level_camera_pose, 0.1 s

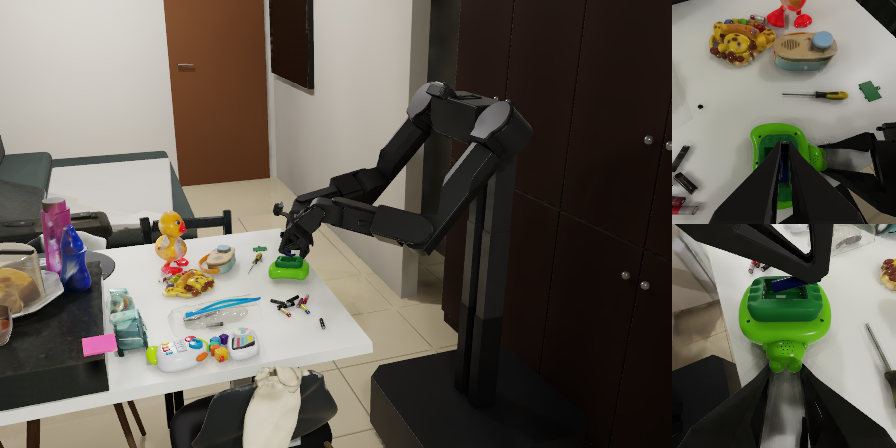R -133 804 1862, -9 59 -80, -99 1 12, 35. L -160 732 1791, -65 75 8, 11 -1 99, 9. Camera 820, 0 34 94, 100 0 0
R467701715491559420401501512035 L460683698435575508511499599009

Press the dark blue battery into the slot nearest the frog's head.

R467701715491559420401501512022 L461686698436577507511500599000
